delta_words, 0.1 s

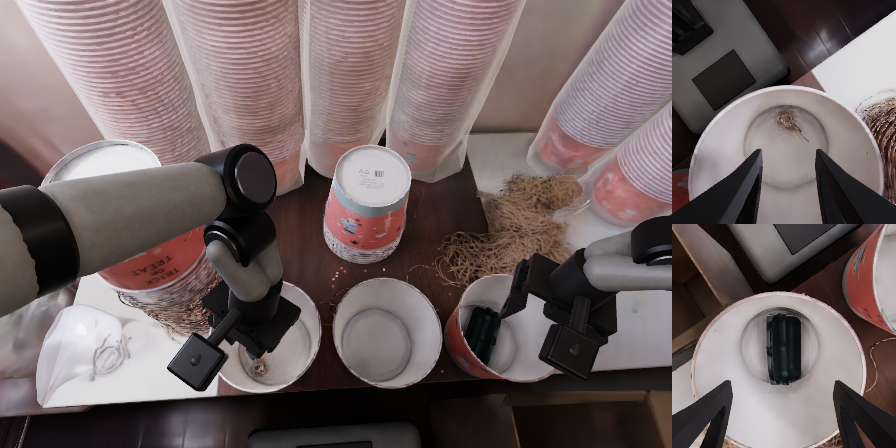R 281 490 110, -15 96 -23, -86 -1 50, 64. L -103 510 84, -22 91 -35, -85 -1 52, 33. Camera 693, 3 88 47, 100 -4 0

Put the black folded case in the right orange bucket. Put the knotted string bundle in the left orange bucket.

done
